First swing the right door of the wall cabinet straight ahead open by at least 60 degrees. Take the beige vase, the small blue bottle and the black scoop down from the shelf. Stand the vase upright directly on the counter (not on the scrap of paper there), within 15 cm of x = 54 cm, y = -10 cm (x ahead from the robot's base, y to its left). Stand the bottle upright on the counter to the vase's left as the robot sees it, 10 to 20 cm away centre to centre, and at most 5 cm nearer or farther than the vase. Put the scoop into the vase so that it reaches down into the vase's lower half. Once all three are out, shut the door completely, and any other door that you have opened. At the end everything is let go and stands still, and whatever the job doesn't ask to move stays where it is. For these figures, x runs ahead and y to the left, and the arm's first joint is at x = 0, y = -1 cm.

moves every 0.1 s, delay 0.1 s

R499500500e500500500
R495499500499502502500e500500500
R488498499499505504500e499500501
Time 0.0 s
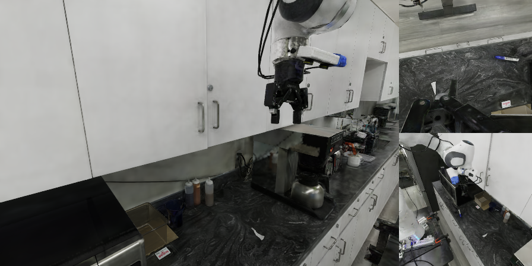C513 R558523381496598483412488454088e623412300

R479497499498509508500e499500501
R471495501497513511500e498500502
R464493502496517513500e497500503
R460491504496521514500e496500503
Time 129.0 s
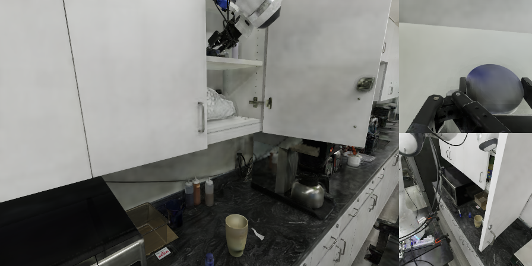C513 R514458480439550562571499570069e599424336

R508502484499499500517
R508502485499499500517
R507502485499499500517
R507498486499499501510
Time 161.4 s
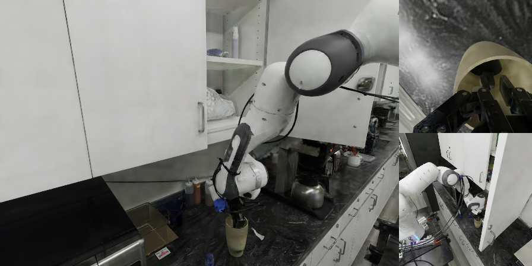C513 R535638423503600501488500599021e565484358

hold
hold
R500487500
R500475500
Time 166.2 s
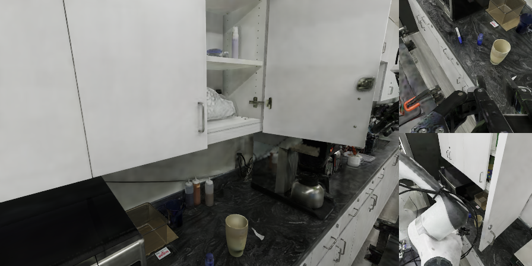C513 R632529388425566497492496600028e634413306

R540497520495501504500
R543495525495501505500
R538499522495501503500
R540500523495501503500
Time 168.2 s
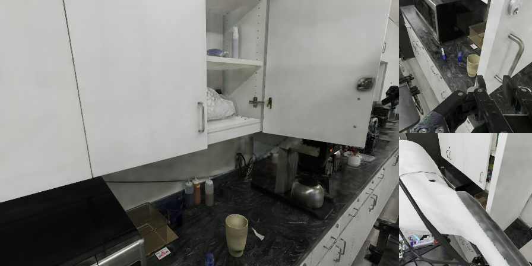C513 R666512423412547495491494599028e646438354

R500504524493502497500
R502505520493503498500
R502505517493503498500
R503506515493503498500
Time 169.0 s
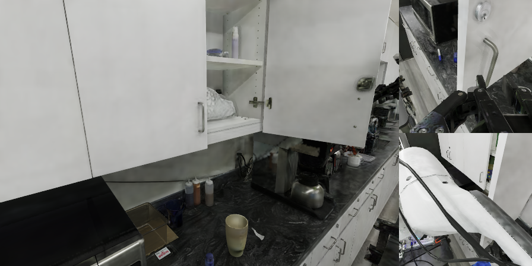C513 R664510432412547494490494599028e647442357

R503507510493503497500
R503507508493503498500
R503508507494503498500
R504508506494503498500
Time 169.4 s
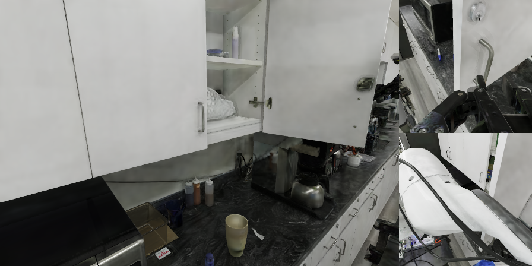C513 R664510433412547494490495599028e647442358

R504508506494503498500
R503507505495503498500
R502505504496502498500
R501503503498501499500
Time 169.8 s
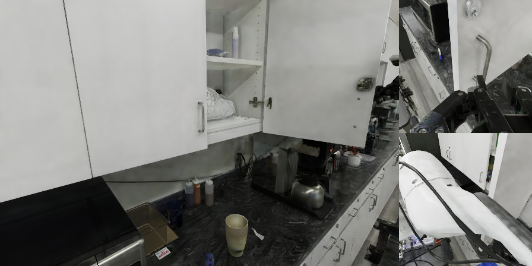C513 R664511434412548494492499600028e648444359

R501501502
hold
hold
hold
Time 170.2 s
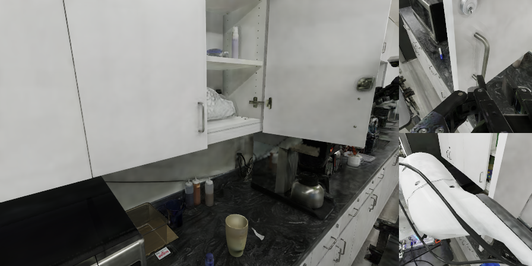C513 R665512435413548493492500600028e648444359

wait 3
R490504499
R482509498
R470517496
R460522494
R459520492
R462515490
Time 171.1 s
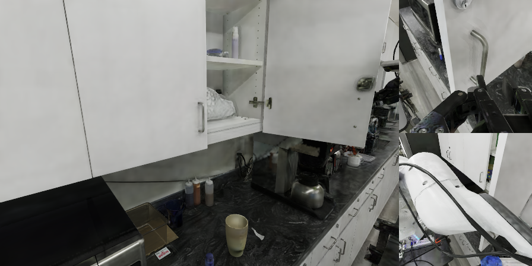C513 R658517436413548492492502600028e645444360

R470510489
R477506488
R483503488
R484503491
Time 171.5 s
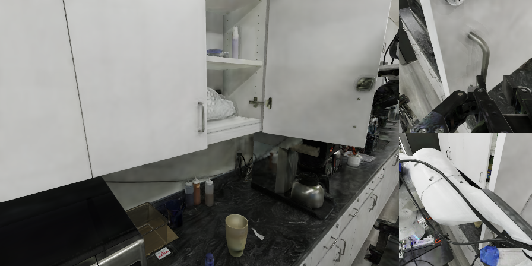C513 R652521435413548492493502600028e641441359

R486503492
R486504494
R488503495
R490502495
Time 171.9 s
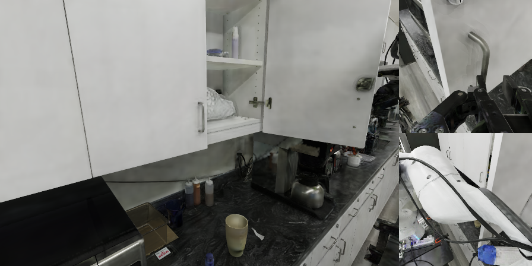C513 R651521434412547493493502600028e641440358

R490502496502499499472
R490502496502499499472
R490502497502500499475
R487503500503500499486
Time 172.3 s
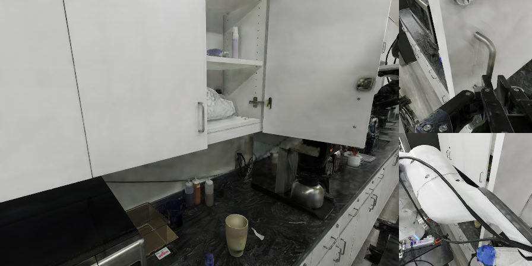C513 R652521433413548493493503600010e641440358

R484503501503499500495
R484503501503499500495
R484503501503499500495
R484503501
R484503501
R484503501
R484503501
R477502494503501500495
R471502486503502500495
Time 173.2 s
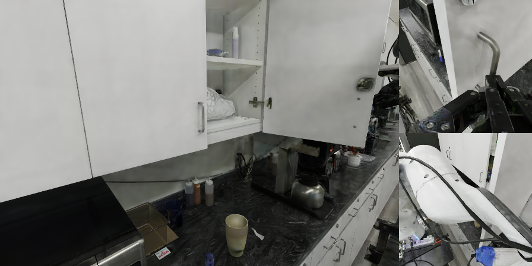C513 R652521433413548493494503600006e640439357

R461502476503504500495
R452502468503505500495
R451502469503504499495
R445502466503504500495
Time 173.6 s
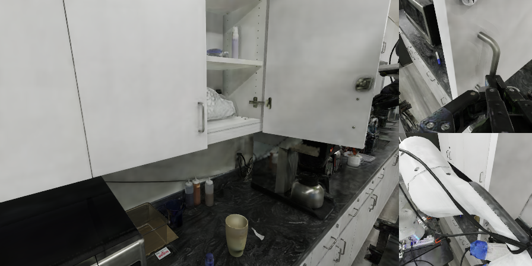C513 R648521429412548498499503600006e638434353

R441502466503505500495
R440502467503506500500
R438499464502506501500
R443497462501508501500
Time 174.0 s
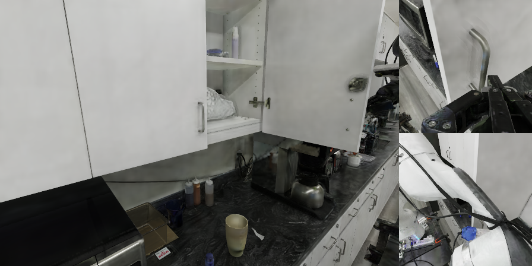C513 R636522423413550502503501600000e632425342

R449495461501509501500
R449494461501509502500
R447494462501509502500
R447494463501508502500
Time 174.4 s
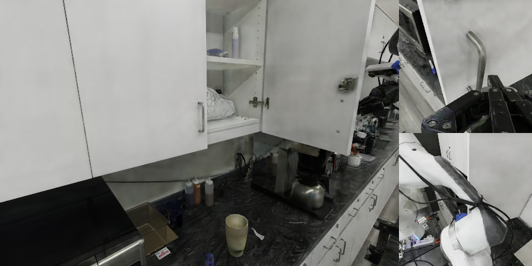C513 R623522417414550508510501599000e630418329

R445495465501507502500
R443496466501507502500
R445497467501507501500
R444498469501507501500
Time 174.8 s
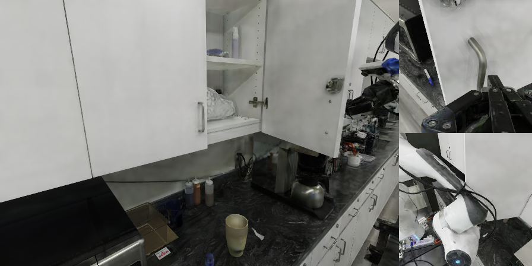C513 R610521412414549515518500598000e630414315

R444498470500507501500
R446499472500507501500
R446500474500506501500
R445500475500506501500
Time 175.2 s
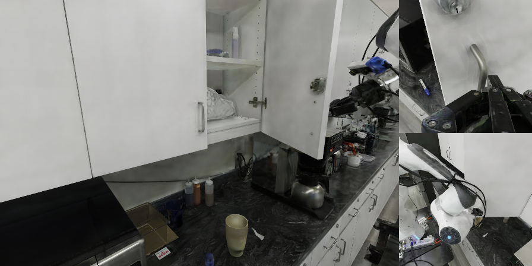C513 R595521409416549522526500597000e630412304

R448501477500506500500
R448502479500506500500
R448503481500506500500
R451503482500505500500
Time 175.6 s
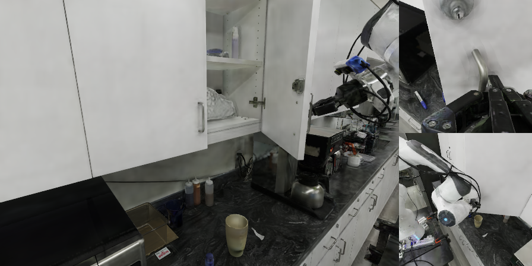C513 R581520409417548529533500594000e630412299

R451504485499505499500
R451504487500505499500
R453505488500505499500
R452506491500504499500
